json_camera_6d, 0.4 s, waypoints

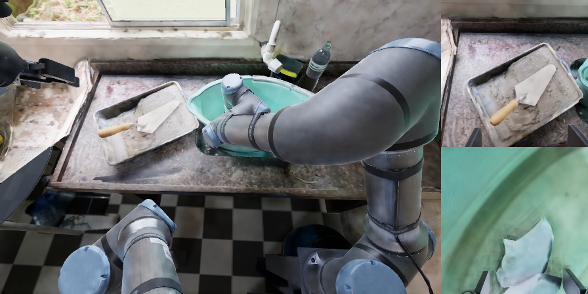R 80 -66 956, 14 47 87, 58 67 -45, 77. L -353 -139 456, 6 -4 100, 100 -1 -6, 87. Camera 743, -3 -44 -90
{"right": {"position": [0.080, -0.066, 0.956], "rotation": [0.800, -0.572, 0.181, 0.584, 0.675, -0.451], "gripper": 0.077}, "left": {"position": [-0.353, -0.139, 0.456], "rotation": [-0.010, -0.999, -0.036, 0.998, -0.008, -0.063], "gripper": 0.087}}

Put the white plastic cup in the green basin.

{"right": {"position": [0.080, -0.066, 0.955], "rotation": [0.800, -0.575, 0.174, 0.583, 0.673, -0.456], "gripper": 0.088}, "left": {"position": [-0.353, -0.139, 0.456], "rotation": [-0.010, -0.999, -0.036, 0.998, -0.008, -0.063], "gripper": 0.087}}
